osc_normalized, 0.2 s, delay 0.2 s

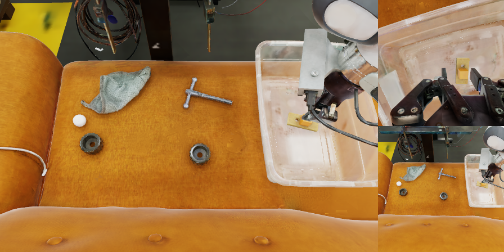R 440 383 157, -9 -7 -99, -96 28 6, 45. Camera 730 95 657, -44 0 -90, 1 100 0

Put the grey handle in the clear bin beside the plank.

[-0.031, -0.171, 0.035, -0.043, 0.035, -0.004, -0.03]
